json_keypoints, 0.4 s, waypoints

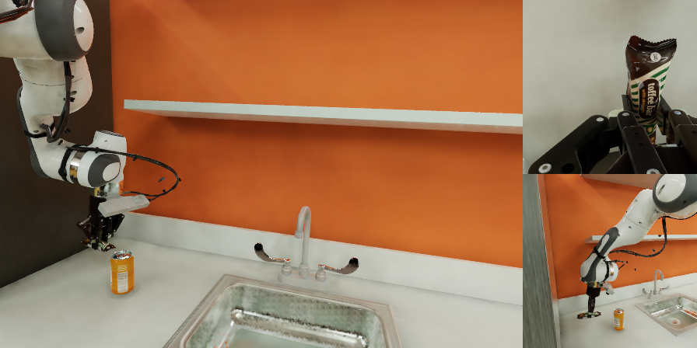R 610 317 83, 7 21 -98, -97 25 -1, 25. Camera -87 -352 453, 96 25 -16, 26 -97 5
{"arm": {"points": [601.9, 292.2, 200.3, 631.8, 312.0, 83.6, 588.3, 323.0, 82.9]}}

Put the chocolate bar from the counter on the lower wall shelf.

{"arm": {"points": [527.5, 252.9, 377.1, 555.9, 274.3, 262.0, 538.3, 284.6, 261.4]}}
